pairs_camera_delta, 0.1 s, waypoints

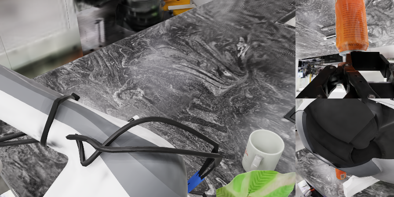R -64 160 542, -26 -8 96, -96 14 -24, 47. Camera 650, 0 -76 -65

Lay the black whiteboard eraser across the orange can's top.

position x=+15 y=-5 z=-12 rotation rx=+1.7 ry=+0.8 rz=-2.6 grip=-40
